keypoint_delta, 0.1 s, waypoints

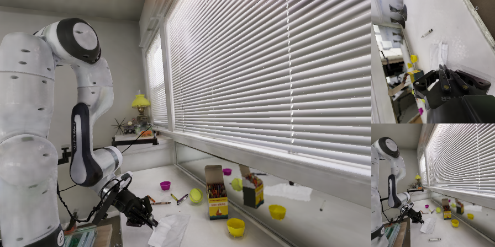R -144 386 625, 76 62 -17, -61 78 13, 9. Camera 420, 0 6 100, 100 8 0

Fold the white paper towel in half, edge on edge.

R499501500494505500505492498
